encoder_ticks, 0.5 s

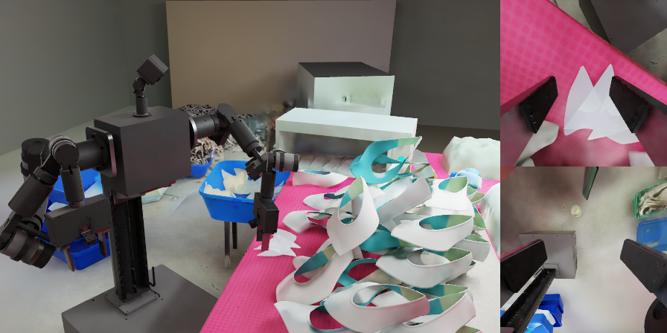R joints 165 -58 55 112 93 -136 -106, 371 -405 180, 3 3 -100, 0 -100 -3, 86. L joints -146 -96 139 -60 139 -102 -104, 512 156 49, -4 -7 -100, -84 55 -1, 58. Torso joints 494. Base. Head 46 46. Camera 1407 -861 827, -64 69 -34, 73 68 0
3924,1386,2675,3318,3105,503,843,86,385,956,3625,1361,3624,882,866,58,494,0,0,2048,2569,2568

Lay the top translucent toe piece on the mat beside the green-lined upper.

3924,1386,2675,3318,3105,503,843,86,397,957,3625,1387,3633,903,867,58,494,0,0,2048,2567,2568
